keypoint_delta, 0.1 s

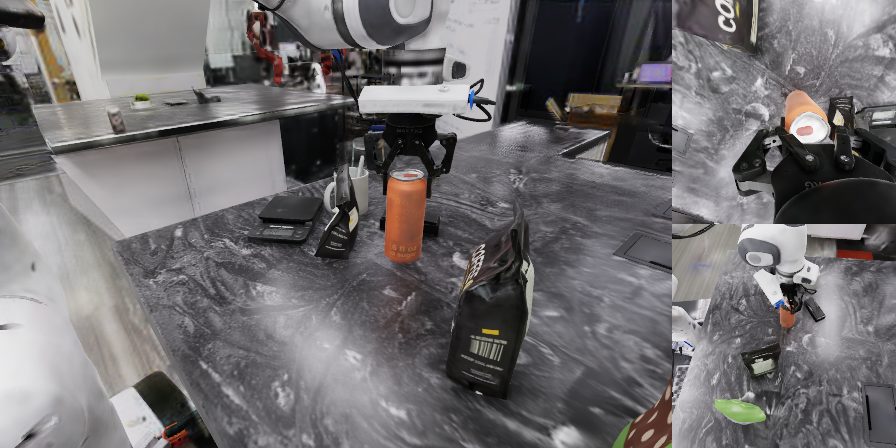R 111 231 572, 1 100 1, -96 0 27, 66. Camera 377, -2 45 89, 100 3 0

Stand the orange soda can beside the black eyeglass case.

R505486503459501510536500488
